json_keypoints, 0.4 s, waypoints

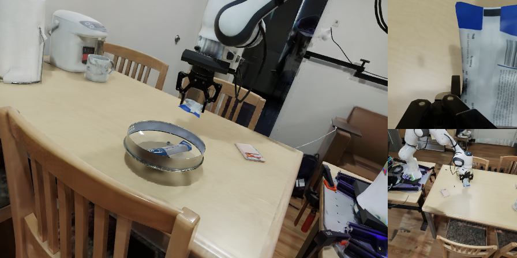R 592 -37 110, 0 1 -100, 96 26 0, 69. Camera 295 729 363, 31 -88 -37, -87 -42 27
{"arm": {"points": [591.9, -38.0, 229.8, 548.7, -49.0, 109.8, 634.6, -25.6, 109.8]}}

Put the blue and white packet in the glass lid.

{"arm": {"points": [552.8, 139.6, 247.5, 522.9, 116.8, 127.6, 582.0, 163.0, 127.5]}}
